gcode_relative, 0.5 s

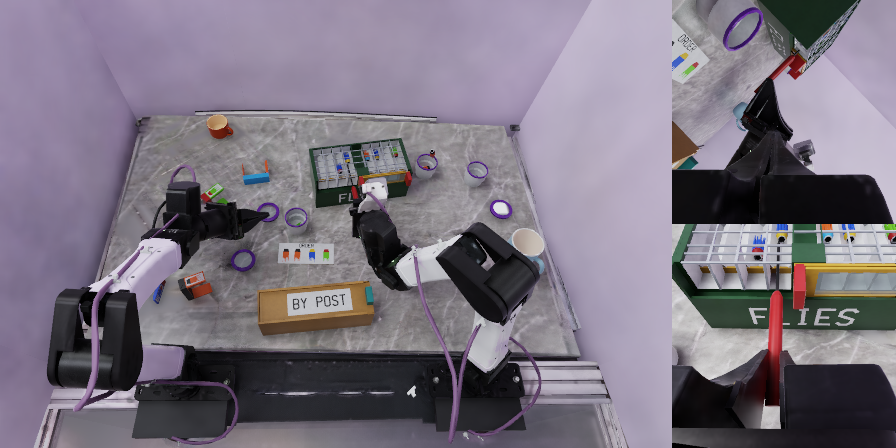R 391 -70 94, 95 17 -24, 17 -98 -1, 12. L 332 159 161, 59 -59 -55, 71 6 70, 0. Camera -164 16 965, 51 -3 -86, -1 -100 2

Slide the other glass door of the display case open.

T1 G91 G1 X3.2 Y0.5 Z-0.4 A0.0 B0.0 C-0.4 S0.0
